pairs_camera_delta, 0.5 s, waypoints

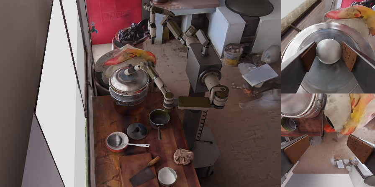R 100 -479 2453, 0 72 70, -17 -69 71, 84. L -102 -186 2363, -39 9 92, 83 -39 39, 50. Camera 1932, 0 -72 -70

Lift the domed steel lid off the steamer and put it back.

L: position x=-51 y=+100 z=-127 rotation rx=-0.4 ry=-6.7 rz=-6.7 grip=-42
